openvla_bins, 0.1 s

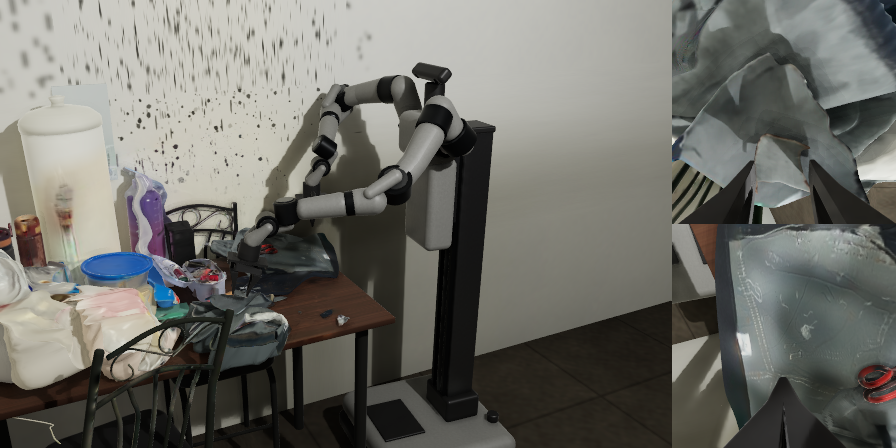R -77 -3 2069, 0 94 34, -99 6 -16, 0. L -247 173 1666, -24 95 23, 95 18 25, 33. Camera 867, 0 -94 -34

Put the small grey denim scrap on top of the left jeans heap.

128 128 128 128 128 128 0 129 128 127 128 128 128 87
